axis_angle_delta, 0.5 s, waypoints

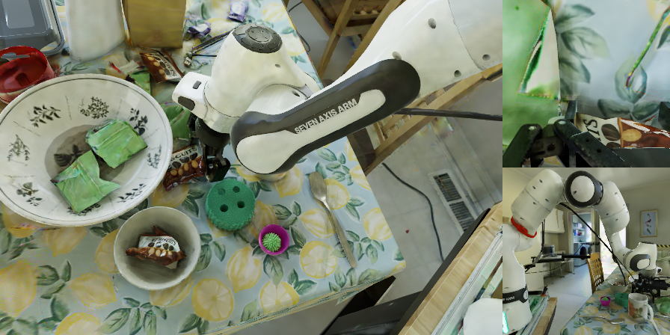R 639 169 11, 8 23 -97, -93 37 1, 75. Camera 379 432 720, 22 -43 -88, -69 -70 17

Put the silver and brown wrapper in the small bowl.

position: -3.4 -5.5 3.7; rotation: -0.93 0.36 -0.03 11.3; gripper: 6.3
